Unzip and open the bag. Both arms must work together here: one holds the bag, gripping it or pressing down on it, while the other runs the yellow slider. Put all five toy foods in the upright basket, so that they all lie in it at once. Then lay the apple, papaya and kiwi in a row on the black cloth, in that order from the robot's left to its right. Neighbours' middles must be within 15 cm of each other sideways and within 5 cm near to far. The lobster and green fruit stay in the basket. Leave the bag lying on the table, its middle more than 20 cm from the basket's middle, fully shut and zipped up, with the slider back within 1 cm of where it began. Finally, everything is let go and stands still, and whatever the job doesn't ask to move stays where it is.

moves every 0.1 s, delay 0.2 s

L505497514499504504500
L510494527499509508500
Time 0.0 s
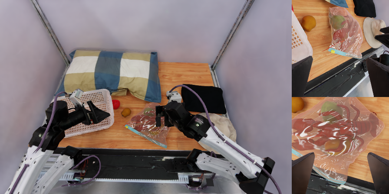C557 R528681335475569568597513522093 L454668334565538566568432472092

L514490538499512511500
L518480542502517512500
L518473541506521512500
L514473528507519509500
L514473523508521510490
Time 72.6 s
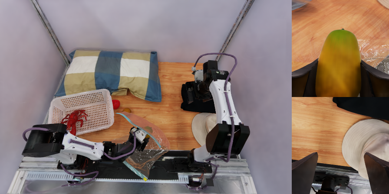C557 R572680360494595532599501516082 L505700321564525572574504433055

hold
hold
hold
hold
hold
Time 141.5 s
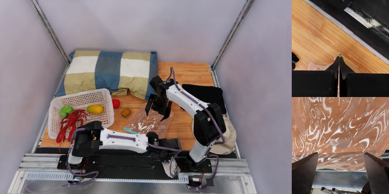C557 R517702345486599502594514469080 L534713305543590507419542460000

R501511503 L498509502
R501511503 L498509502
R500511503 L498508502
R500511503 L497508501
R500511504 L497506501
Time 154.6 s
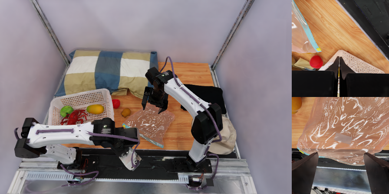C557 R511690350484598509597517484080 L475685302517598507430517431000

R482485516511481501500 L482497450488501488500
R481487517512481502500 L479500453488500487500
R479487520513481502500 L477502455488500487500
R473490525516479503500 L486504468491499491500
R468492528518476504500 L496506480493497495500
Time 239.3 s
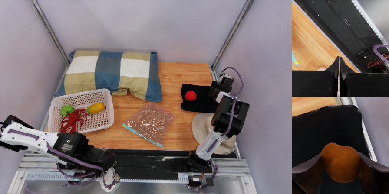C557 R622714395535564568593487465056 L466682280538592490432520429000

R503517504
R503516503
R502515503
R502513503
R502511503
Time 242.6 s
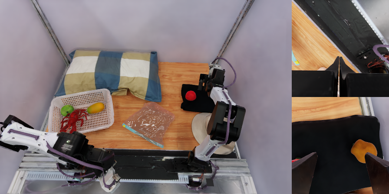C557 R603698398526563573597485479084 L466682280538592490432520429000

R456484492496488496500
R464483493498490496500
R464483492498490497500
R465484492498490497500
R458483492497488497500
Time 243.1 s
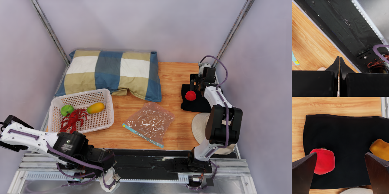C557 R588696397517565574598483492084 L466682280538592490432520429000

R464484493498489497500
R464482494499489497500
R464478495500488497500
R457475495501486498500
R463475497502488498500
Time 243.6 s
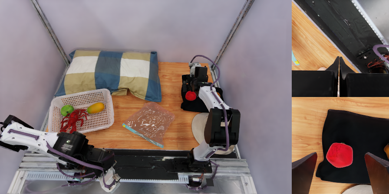C557 R575695396508568573598483505084 L466682280538592490432520429000

R463472498503488498500
R463471498503488498500
R455470497503486499500
R462472498503488499500
R462472497503487499500
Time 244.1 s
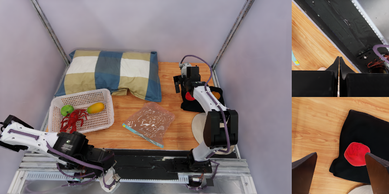C557 R562694394499570572597482519084 L466682280538592490432520429000

R462473496503487499500
R454472495503485500500
R461474495503487500500
R461475495503487500500
R461477494503487500500
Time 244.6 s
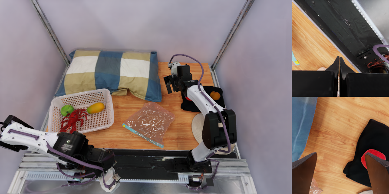C557 R547691393488570571593483534084 L466682280538592490432520429000

R454477493503485500500
R461479494503487500500
R461481494502487500500
R461483494502486499500
R453484492501484499500
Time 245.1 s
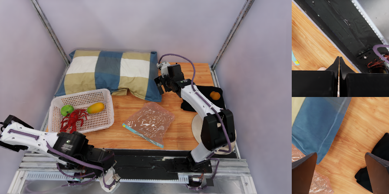C557 R533688390476569569587483547084 L466682280538592490432520429000

R460487493501486499500
R461489492501487499500
R461489492501487499500
R454488491501485499500
R460487493501487500500
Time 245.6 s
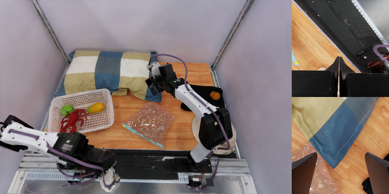C557 R519686388467568565579483558084 L466682280538592490432520429000

R461488491501487500500
R461489490501486499500
R453488489501484499500
R460489490501486500500
R460490490501486500500
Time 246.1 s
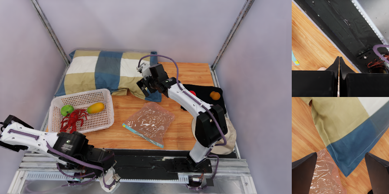C557 R505685385457568560570483569084 L466682280538592490432520429000

R461491489501487499500
R453489489502485499500
R460490488502486500500
R460491486502486500500
R462492487502486500500
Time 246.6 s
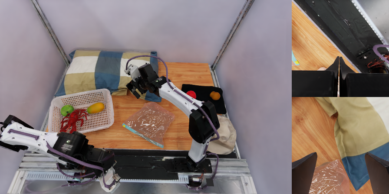C557 R490685383448568552559483579084 L466682280538592490432520429000

R453491488502484500500
R460491488502486500500
R460494486502486500500
R461495485502485500500
R454494485503484500500
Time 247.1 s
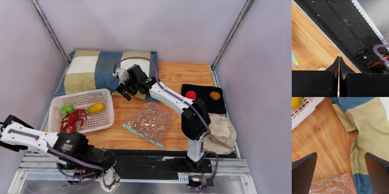C557 R476686379441567545546483587084 L466682280538592490432520429000

R461493486503486500500
R461495484502486500500
R461496483502485500500
R455495484503484501500
R463496485503486501500
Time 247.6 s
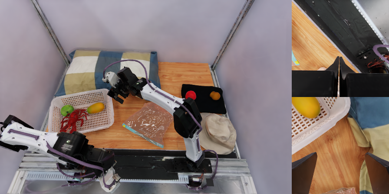C557 R463688376435567537534482592084 L466682280538592490432520429000

R463500481503485500500
R462500481503484500500
R454499482505483501500
R463498484504486501500
R464503482503485501500
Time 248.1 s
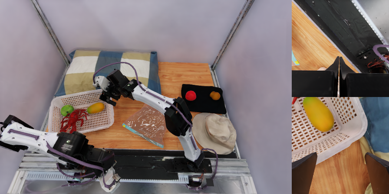C557 R450691372430565528520480596084 L466682280538592490432520429000

R463506483503485501500
R459505486504484502500
R466505486503486501500
R473508485502487500500
R480507488502488500500
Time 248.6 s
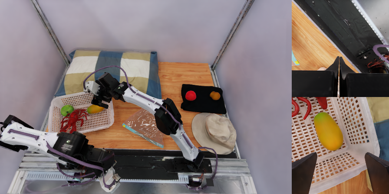C557 R436696369425564519506477597084 L466682280538592490432520429000

R482505492502489501500
R484504492502490501500
R487501492501492501500
R488499492501493501500
R488496492501493502500
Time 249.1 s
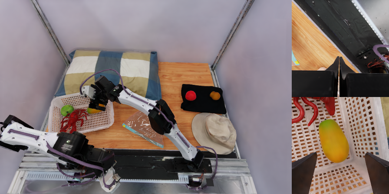C557 R430703368424564513496477597084 L466682280538592490432520429000

R488496492501493502500
R488498492501493501500
R488499492502493501500
R489497492502494501500
R492496491501494501500
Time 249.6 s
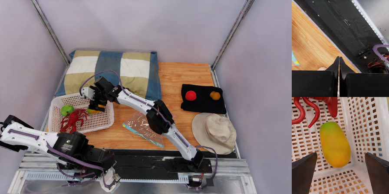C557 R428705368423564510493476597084 L466682280538592490432520429000

R492493491501495501500
R492491491501495501500
R492491492501496501500
R493491491501496501500
R495493491500497501500
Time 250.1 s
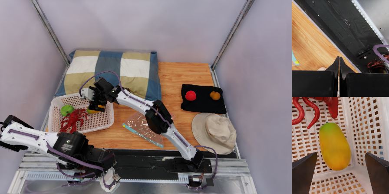C557 R427707368423564509491476597084 L466682280538592490432520429000

R497497492
R499498496
R501498500
R501497502
R501497503
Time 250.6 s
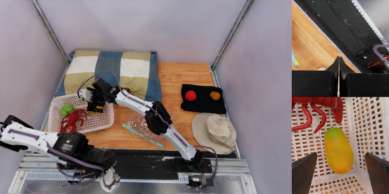C557 R425705365423563506488476596084 L466682280538592490432520429000

R501497503
R501498503
R501498502
R501498502
R500498502
R500498502
R500498501
R500505503500499500500
R500511504
R499518505500499499500
R499525506
R498532507500499498500
R497536508
R497537507500499497500
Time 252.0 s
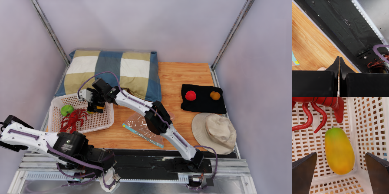C557 R425707365423563505487476596084 L466682280538592490432520429000

R497533507
R497524506
R497518506501500500500
R496514507
R497516507501500500500
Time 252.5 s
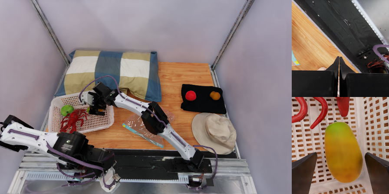C557 R425717366425566503485478596084 L466682280538592490432520429000

R498519506
R498519506
R499518506500500499500
R498516506
R499514506
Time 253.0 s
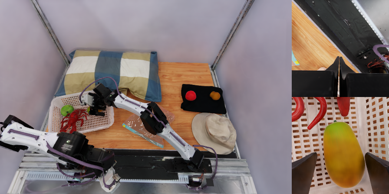C557 R425721367426567503485478596084 L466682280538592490432520429000

R501512504
R501510504
R501509504
R501509503
R502509503
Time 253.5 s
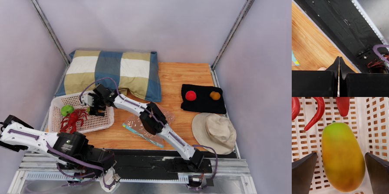C557 R424722367425566504485478596084 L466682280538592490432520429000

R502507502
R500504501
hold
hold
hold
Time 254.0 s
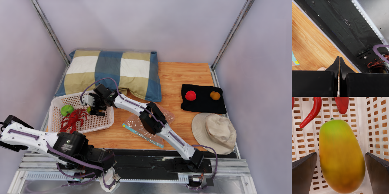C557 R424724368426567504485478596084 L466682280538592490432520429000

R500502499
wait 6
R500501499500500500460
R500501499500500500460
R501501500500500500460
R501501500500500500460
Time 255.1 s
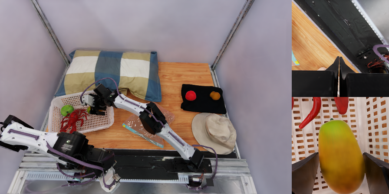C557 R424724368426567504485478596066 L466682280538592490432520429000

R501501500500500500460
R501501499500500500460
hold
hold
R502499499
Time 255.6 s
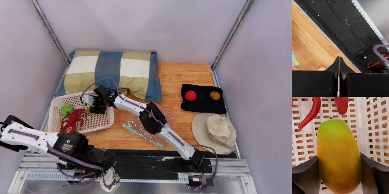C557 R424724368425566504485478596058 L466682280538592490432520429000

R503499499
R503499499
R503499499
R503500498
R502500498
R502499498
R503500499
R503500499
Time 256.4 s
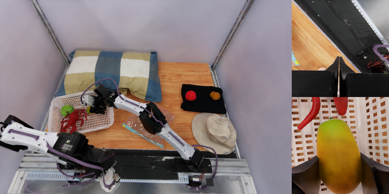C557 R424724369425566504485477596058 L466682280538592490432520429000

R503500499
R502500499
R504490500
R506480502500502499490
R507471503
R506461504502502502490
R503451506504502505490
R499442508505502507490
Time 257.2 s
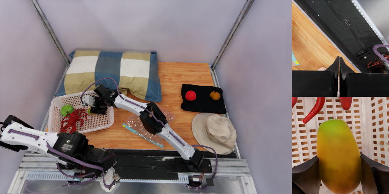C557 R427724367428570502484481597058 L466682280538592490432520429000

R497438508506503509490
R495438508506503510490
R494437508506502511490
R495438507506502511490
R498436506505502510490
